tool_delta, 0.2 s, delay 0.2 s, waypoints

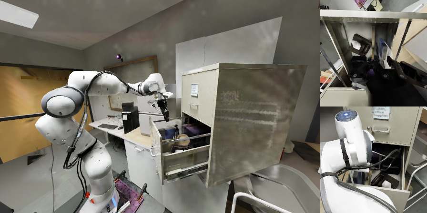R 39 270 705, 21 97 7, -27 -1 96, 37. Camera 686, -1 23 97, 100 4 0

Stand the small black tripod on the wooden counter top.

R452499513500500497501
